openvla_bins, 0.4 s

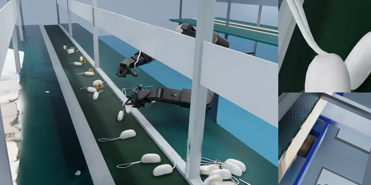R -131 -113 1968, -23 52 -82, 31 -76 -57, 3. L -68 74 1822, -79 35 50, 61 40 69, 29. Camera 808, 0 -94 -34

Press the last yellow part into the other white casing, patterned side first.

128 128 128 128 128 128 9 126 153 116 134 127 72 42
